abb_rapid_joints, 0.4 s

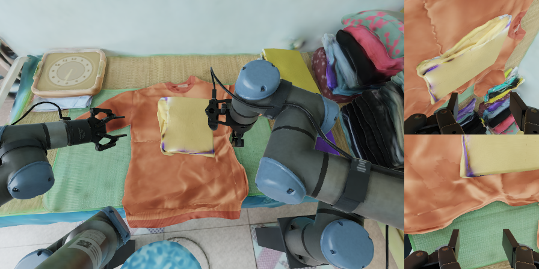R joints -31 -78 -118 -73 82 -24, 347 -144 223, 12 -6 -99, 98 -14 13, 50. L joints -57 -71 -145 -58 35 -40, 418 244 199, 42 -71 -57, 80 0 60, 60. Camera 72 12 781, 45 -7 -89, -9 -100 4
T_ROB_R: MoveAbsJ [-31.1,-78.4,-118.2,-73.2,82.4,-23.8], vmax, fine, tool0;
T_ROB_R: g_MoveTo 50.3;
T_ROB_L: MoveAbsJ [-56.8,-70.9,-144.7,-58.1,34.9,-39.8], vmax, fine, tool0;
T_ROB_L: g_MoveTo 59.8;

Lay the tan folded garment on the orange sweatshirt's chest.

Stop;
